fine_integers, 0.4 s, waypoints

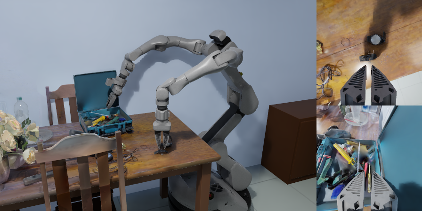R 745 -275 138, 46 -8 -89, 5 -99 11, 25. L 546 321 63, 0 -1 -100, -93 36 0, 18. Camera 1073 1679 850, -33 -88 -34, -94 35 0
74481,-27521,13750,29559,1107,7114,2470,54612,32082,6252,17705,-25829,121,1811

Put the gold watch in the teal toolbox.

74623,-27312,15301,29621,1075,7181,2614,54563,32072,6221,17696,-25818,64,1944
